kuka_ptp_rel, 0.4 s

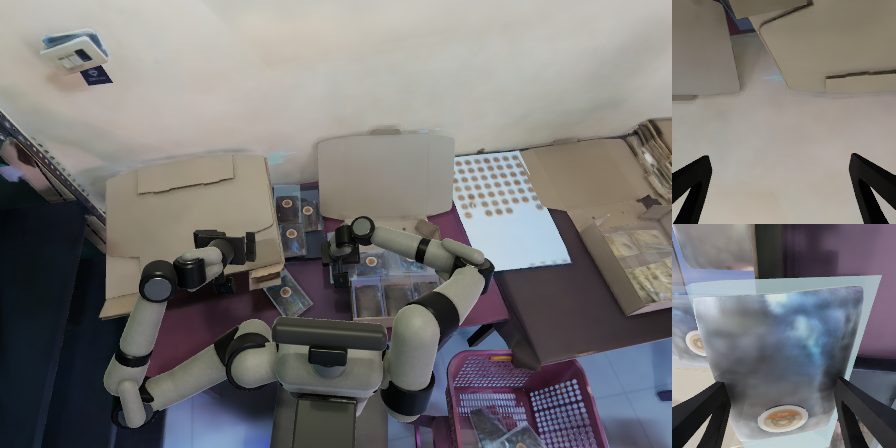R joints -56 32 -72 -108 -47 -28 -82, 372 -9 127, 14 -12 -98, -11 98 -14, 65. L joints 52 72 127 -141 6 -66 -67, 281 252 415, 79 -3 -61, 0 100 -4, 89. Camera -181 -17 1263, 51 3 -86, 7 -100 1

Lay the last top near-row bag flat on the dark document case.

R: PTP_REL {A1 0.45, A2 -4.67, A3 0.05, A4 4.61, A5 -0.68, A6 -0.09, A7 0.60}
R: GRIP(61.3)
L: GRIP(89.7)
